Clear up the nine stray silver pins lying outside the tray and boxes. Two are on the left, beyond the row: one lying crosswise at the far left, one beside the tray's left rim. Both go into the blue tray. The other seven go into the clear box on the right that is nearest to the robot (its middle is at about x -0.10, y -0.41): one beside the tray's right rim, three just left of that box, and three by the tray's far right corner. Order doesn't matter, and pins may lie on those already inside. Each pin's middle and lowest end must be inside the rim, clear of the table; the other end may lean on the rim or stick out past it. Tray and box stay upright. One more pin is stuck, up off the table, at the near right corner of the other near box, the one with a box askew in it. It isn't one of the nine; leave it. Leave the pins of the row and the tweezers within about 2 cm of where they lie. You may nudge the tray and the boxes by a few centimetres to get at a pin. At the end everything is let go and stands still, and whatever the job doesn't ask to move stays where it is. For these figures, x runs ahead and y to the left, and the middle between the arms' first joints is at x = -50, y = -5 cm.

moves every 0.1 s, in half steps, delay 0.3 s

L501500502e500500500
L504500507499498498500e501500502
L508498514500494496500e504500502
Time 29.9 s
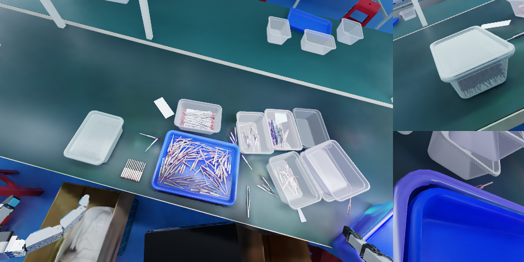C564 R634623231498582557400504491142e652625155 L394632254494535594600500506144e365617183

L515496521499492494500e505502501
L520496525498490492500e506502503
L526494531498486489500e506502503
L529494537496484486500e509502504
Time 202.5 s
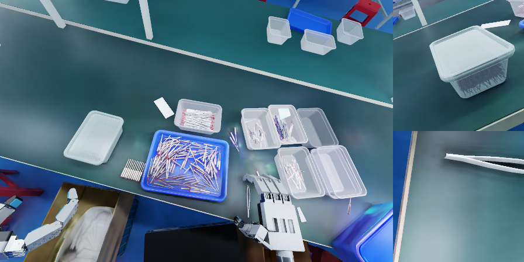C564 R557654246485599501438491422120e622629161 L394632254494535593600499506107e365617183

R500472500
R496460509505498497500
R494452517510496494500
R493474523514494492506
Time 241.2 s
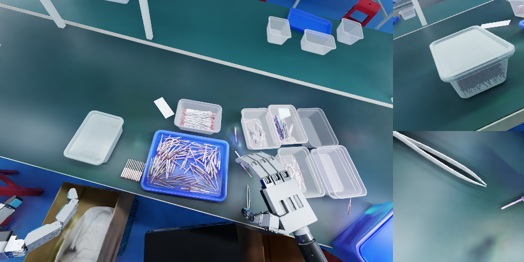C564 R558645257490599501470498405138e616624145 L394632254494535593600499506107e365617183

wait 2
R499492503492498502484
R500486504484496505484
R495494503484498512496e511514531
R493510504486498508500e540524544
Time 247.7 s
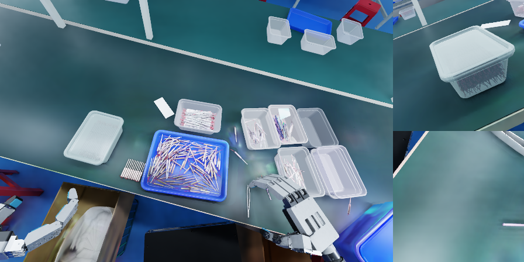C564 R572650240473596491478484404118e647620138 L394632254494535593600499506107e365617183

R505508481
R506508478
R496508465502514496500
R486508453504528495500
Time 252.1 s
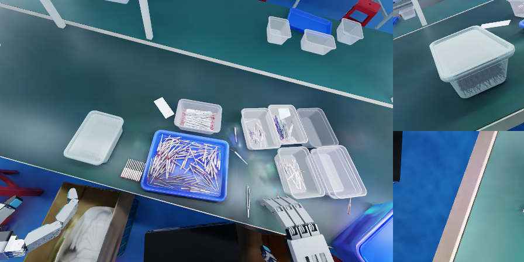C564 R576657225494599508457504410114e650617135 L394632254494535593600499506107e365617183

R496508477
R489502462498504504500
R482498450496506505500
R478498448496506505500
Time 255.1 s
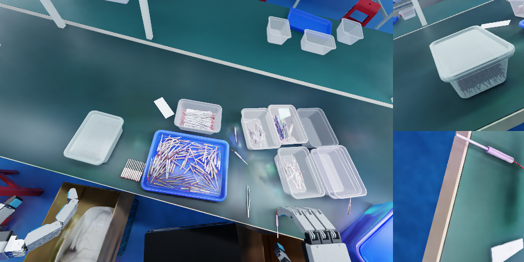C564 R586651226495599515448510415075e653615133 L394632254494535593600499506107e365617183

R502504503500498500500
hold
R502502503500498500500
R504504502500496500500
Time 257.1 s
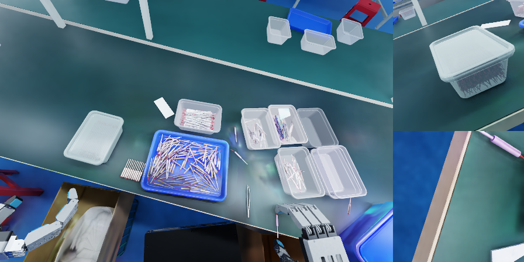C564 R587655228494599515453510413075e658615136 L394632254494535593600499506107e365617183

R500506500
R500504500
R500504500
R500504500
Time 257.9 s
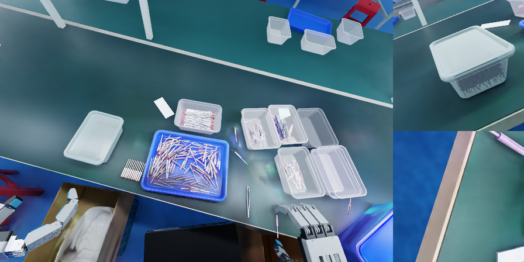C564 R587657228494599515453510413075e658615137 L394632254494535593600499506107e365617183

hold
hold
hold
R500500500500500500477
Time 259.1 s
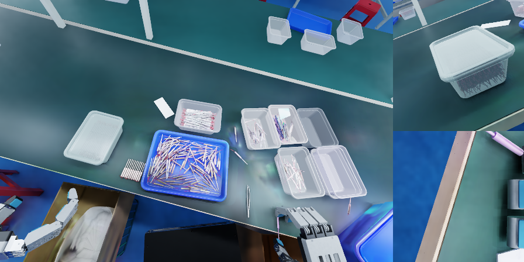C564 R587657228493599515453510413047e658615137 L394632254494535593600499506107e365617183

R500476500
R462456483
R422436467
R446458479
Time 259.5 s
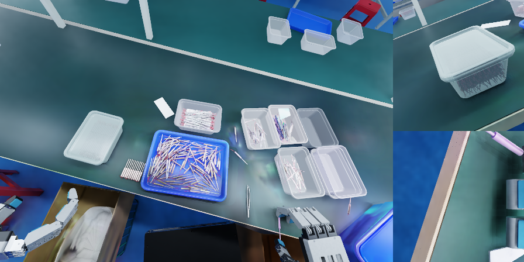C564 R585652227494599515453511413047e655615135 L394632254494535593600499506107e365617183

R485488495
hold
hold
R499498503e498500501
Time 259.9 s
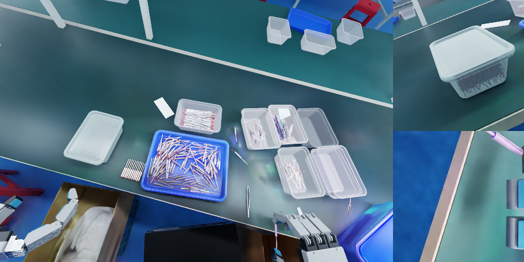C564 R577645224494599515453510413047e649615132 L394632254494535593600499506107e365617183

R494492513504498500500e496504505
R489482528508494498500e493508509
R482474541510492497500e489514513
R478466550514490496500e486518520
R476458558518488494500e484520524
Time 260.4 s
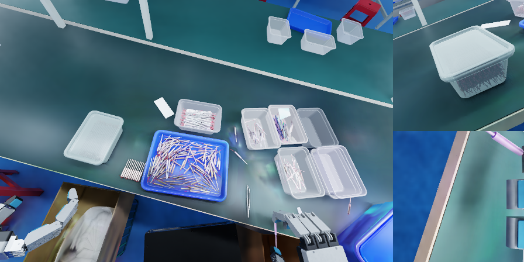C564 R575643228494598519456514411047e648617133 L394632254494535593600499506107e365617183

R478454564518486492500e481522527
R480450568517486490500e478524529
R482448568518486487500e474524534
R485446569520486483500e471524538
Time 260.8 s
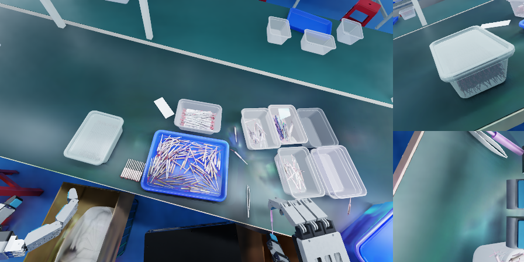C564 R570635238496596529465525410047e645620138 L394632254494535593600499506107e365617183

R490448569519488482500e471524541
R496450568517490481500e468524544
R502454566515492477500e468522544
R509460562514494476500e468518544
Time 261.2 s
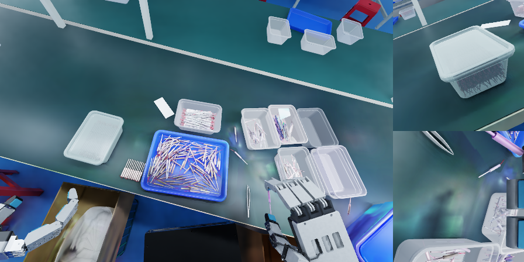C564 R567625253504591541479541411048e639625145 L394632254494535593600499506107e365617183

R513464557510494478500e468516544
R520470553507496477500e467514543
R524476549506498478500e469512542
R527480542502500480500e471508541
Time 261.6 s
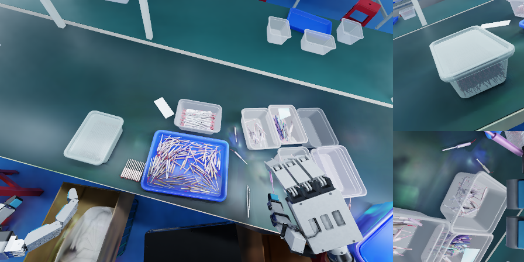C564 R568617266517585550493552415048e633629155 L394632254494535593600499506107e365617183

R530486538500502481500e471506538
R532488534499502482500e474504534
R527492526498502485500e476504530
R525494522498502489500e482502525
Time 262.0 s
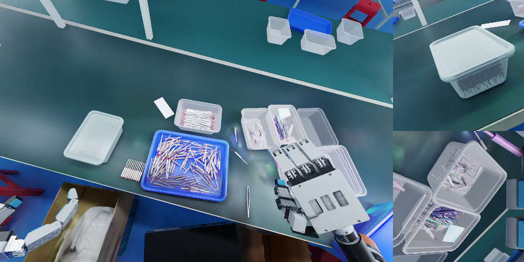C564 R574613275532580551503553415047e626631164 L394632254494535593600499506107e365617183

R519498517498502492500e484502521
R515498510499502494500e488500514
R508498505e493500509
R504498502e497500506
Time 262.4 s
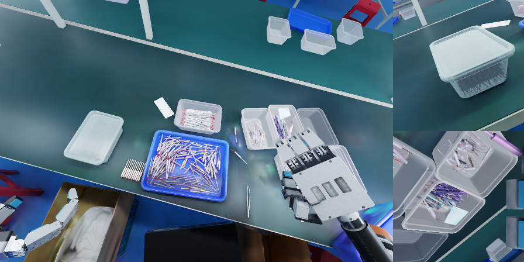C564 R578612279538578550506551414047e623631168 L394632254494535593600499506107e365617183

hold
hold
hold
hold
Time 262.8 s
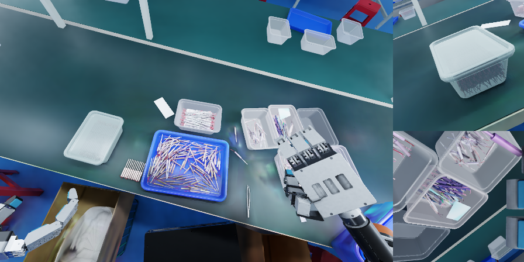C564 R580612280539578549506551414047e621631169 L394632254494535593600499506107e365617183

R518520503494504497500e492500502
R563568509476512491500e487500501
R611618504457522490500e483502499
R630644484448526494500e481500495
R616634464450524497500e480500493
R573588466467516499500e485500495
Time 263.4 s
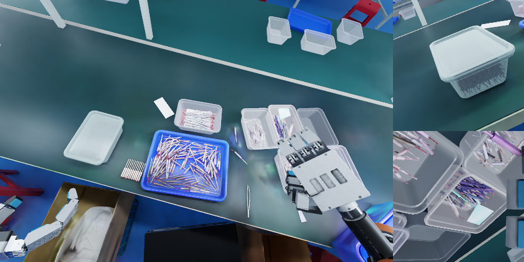C564 R596631280548584525498530405047e619632169 L394632254494535593600499506107e365617183

R528534484487506501500e495500499
R505506497
hold
hold
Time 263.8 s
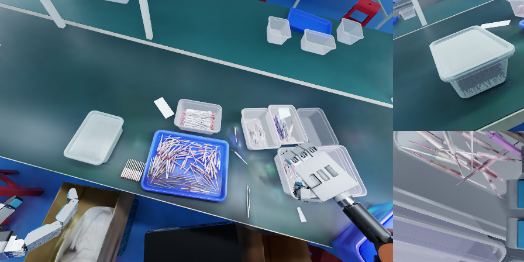C564 R609646275550586503489510401048e617632168 L394632254494535593600499506107e365617183

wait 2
R500500500500500500521
R500500500500500500521
R500500500500500500508e523504500
Re523504500
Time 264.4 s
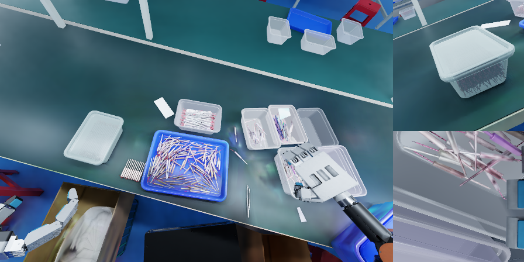C564 R609646275550587503489510401056e617632169 L394632254494535593600499506107e365617183

hold
hold
hold
hold
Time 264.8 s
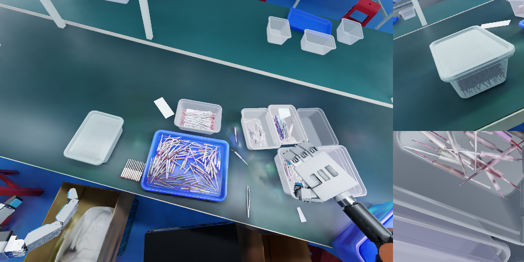C564 R609646275550586503489510401061e619632169 L394632254494535593600499506107e365617183

hold
hold
hold
R483480510509496499500e503500501
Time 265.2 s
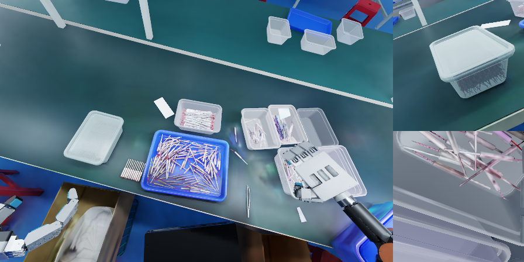C564 R609646275550587503489510401061e619632169 L394632254494535593600499506107e365617183

R440430528528486500500e505500501
R395380534546478503500e508498505
R372356523553476508500e508498505
R380368501546476510500e508498505
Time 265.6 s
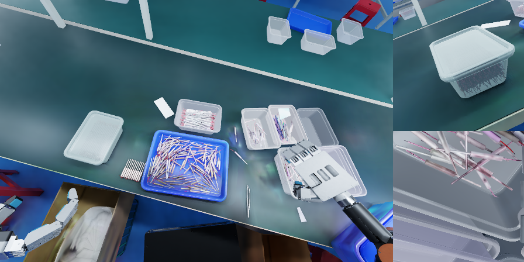C564 R600635279549585520496525403062e620632169 L394632254494535593600499506107e365617183

R418414491527484507500e506498506
R468468493511494503500e501500502
R495494499
hold
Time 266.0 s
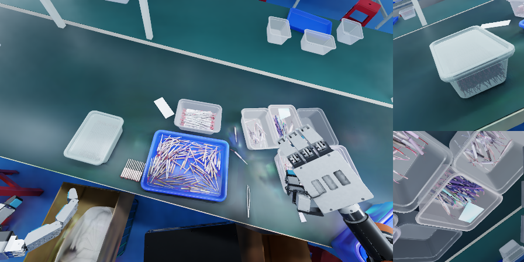C564 R580613280540578548506550413063e621632169 L394632254494535593600499506107e365617183

hold
hold
R497504502497498499500e496500505
R485518506492494495500e494500517
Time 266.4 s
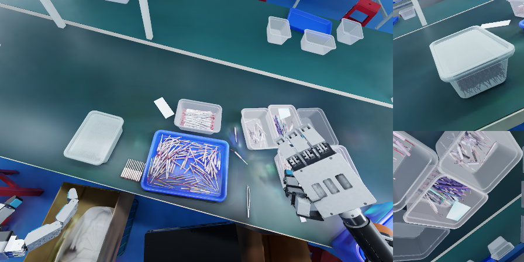C564 R580612280540578549507551414063e621631170 L394632254494535593600499506107e365617183

R471534510486488492500e493500535
R460548515482482490500e492498549
R454556513478478487500e490496562
R452560510472474484500e488492574
R454558504470470481500e485486585
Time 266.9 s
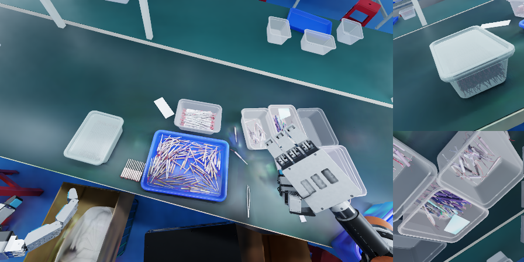C564 R572622282540581544520539410063e619631179 L394632254494535593600499506107e365617183

R460550498470468481500e485480585
R467542492469468479500e485474585
R475532485469470479500e484468584
R485520479470472481500e485466576
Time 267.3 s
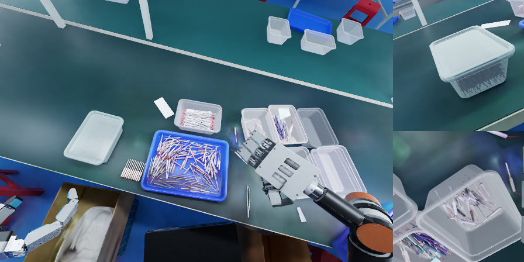C564 R563635281543584534545512411063e617627195 L394632254494535593600499506107e365617183

R493510476473472481500e488464570
R500502477476474484500e489464560
R505496481482480485500e491470547
R505494485487486489500e493476535
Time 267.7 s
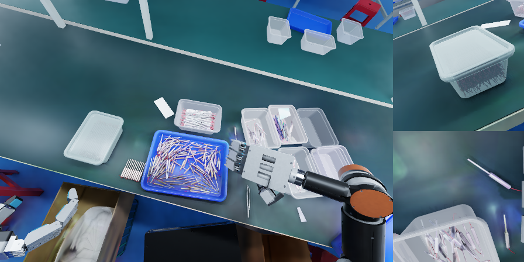C564 R560639276549583525563485424063e614621210 L394632254494535593600499506107e365617183

R504496491491492493500e496486521
R501498497e498494508
hold
hold
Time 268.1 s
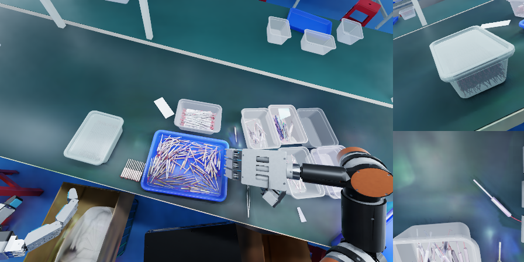C564 R561639273553582522568474431063e613617217 L394632254494535593600499506107e365617183

hold
hold
R522500517494502501517
R542500536485506502517
R547500544482508501528
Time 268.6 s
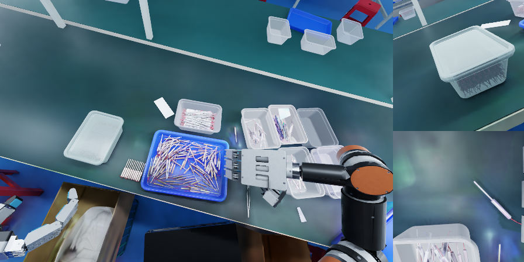C564 R561639273553582522568474431063e613615219 L394632254494535593600499506107e365617183

R544502546483506503521e553466550
R545502548483506503529e556462551
R550506549483508499521
R543504549484508500528
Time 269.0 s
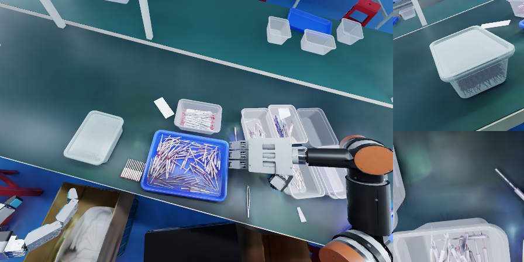C564 R570639281552585509566467432097e619610226 L394632254494535593600499506107e365617183

R540504548485506502520
R524502528492504502510
R507498508
hold
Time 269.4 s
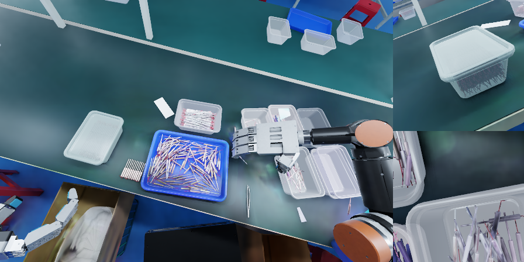C564 R579641292552585496563459434134e626603235 L394632254494535593600499506107e365617183

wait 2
R502504499
R501510497
R503508494497502499500
R506502490
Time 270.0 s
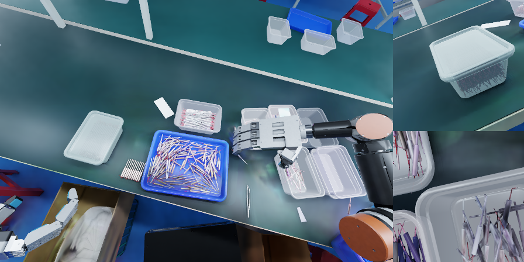C564 R580641292551586495562459433135e627601237 L394632254494535593600499506107e365617183

R509500483497502499500
R511500475
R510498473498498497500
R511496475499496494500e515506494
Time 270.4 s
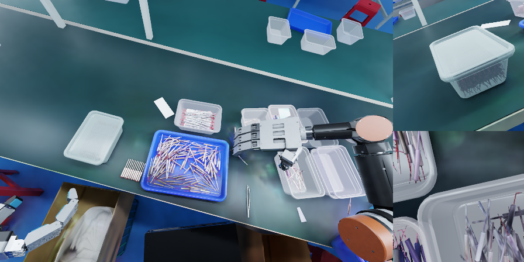C564 R582641289551585493561458433136e628602235 L394632254494535593600499506107e365617183

R509496476500496493500e518506494
R511498475501494490500
R508496474501494490500
R509496476499494491500
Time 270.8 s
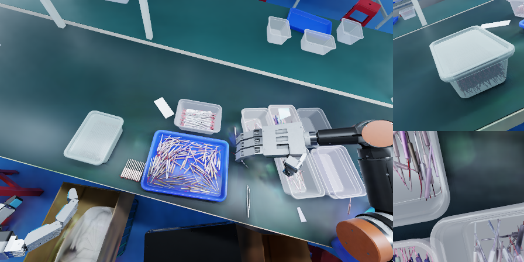C564 R583641285554584494561455435136e630604234 L394632254494535593600499506107e365617183

R507496477499498494500
R510500466498500492500
R506500475500502493500
R505498481
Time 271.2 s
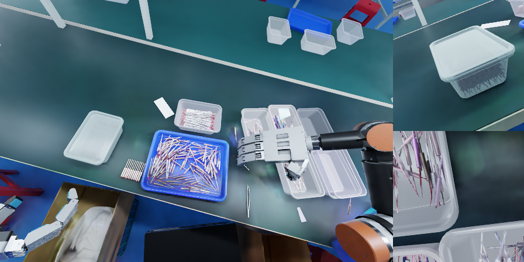C564 R585639280559580495560452437137e630605232 L394632254494535593600499506107e365617183

R504498484501502497500
R501500490e513500499
R502500492499502498500e513498499
R506500490498504497500
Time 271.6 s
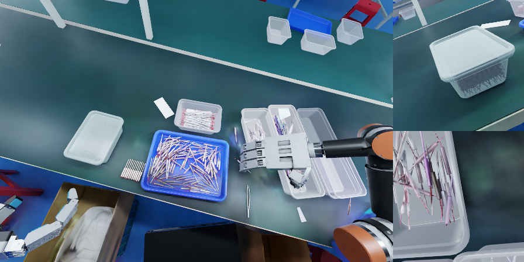C564 R586639275562578494558450435138e631607231 L394632254494535593600499506107e365617183

R503500489
R503500489499504498500
R503498489
R503500489501502497500
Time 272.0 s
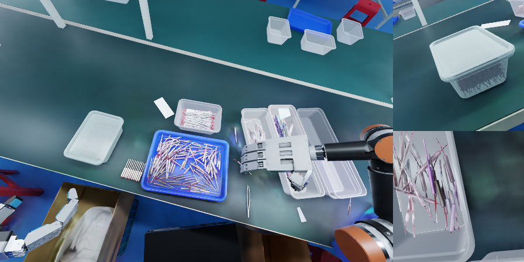C564 R586638274562578493556449435139e633608230 L394632254494535593600499506107e365617183

R502500492
R500500493499502498500
R501500495
R501500495499502498500
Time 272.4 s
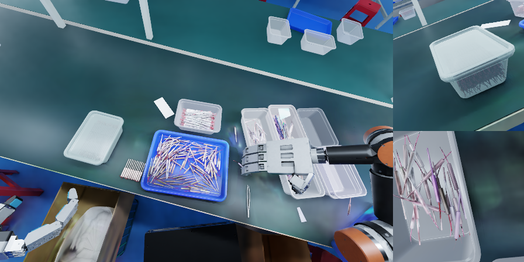C564 R586638271563577491554448433139e633609229 L394632254494535593600499506107e365617183

R501500495
R501500495e513500499
R501500495500502500500e513500499
R504500495
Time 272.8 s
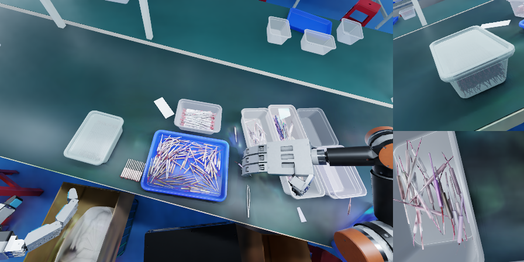C564 R587638270564576490552447433139e633609229 L394632254494535593600499506107e365617183

R501500495499502498500
hold
R501500497
R501500495500502500500
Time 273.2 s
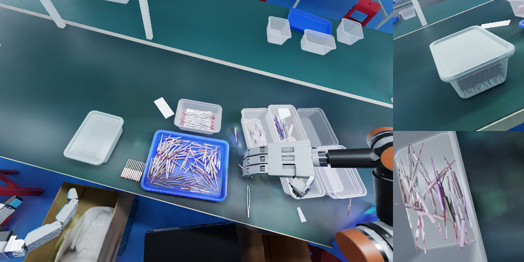C564 R587638269564576488551447432139e635609228 L394632254494535593600499506107e365617183

R501500495
R501500497500502500500
R500500496
hold
